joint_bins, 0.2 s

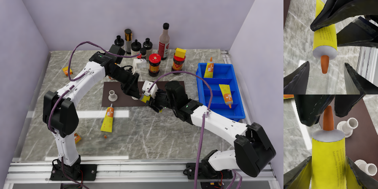R joints 37 76 45 2 -20 -29, 286 -33 161, 45 78 -44, 89 -35 29, 41. L joints -28 108 99 -59 51 24, 300 13 201, -14 -80 -58, -85 -20 49, 48. Camera -181 1 957, 53 -1 -85, -1 -100 0

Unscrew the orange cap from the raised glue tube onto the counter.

129 129 128 128 130 129 0 127 129 128 128 128 128 148
